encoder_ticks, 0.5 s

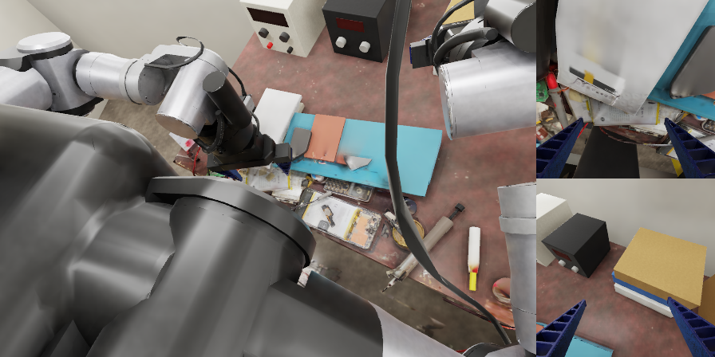R joints 0 -49 -13 -126 -51 60 -86, 448 -322 224, 79 21 -57, 27 -96 2, 103. L joints -64 30 -75 -108 59 86 -20, 237 15 39, 1 0 -100, 31 -95 1, 102. Camera 16 -334 705, 28 43 -86, 32 -88 -34
2047,1492,1898,614,1465,2730,1071,103,1323,2385,1193,824,2722,3029,1824,102

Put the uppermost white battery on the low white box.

2047,1492,1898,614,1465,2730,1071,103,1335,2375,1178,852,2705,3008,1837,103
